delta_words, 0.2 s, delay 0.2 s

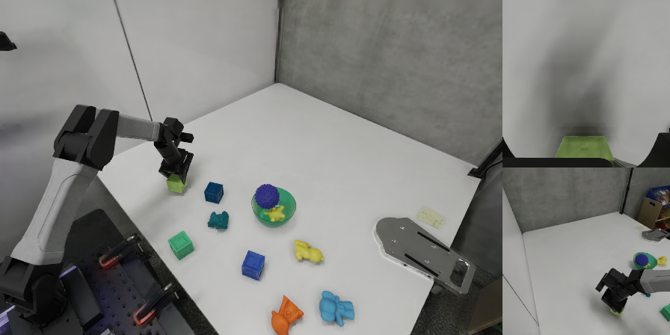R -274 693 657, 10 96 28, 96 -3 -26, 48. Camera 741, 1 69 73, 100 -1 0

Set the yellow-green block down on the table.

R left 5 down 17 away 16 tipaway 2 tipleft 1 close 6
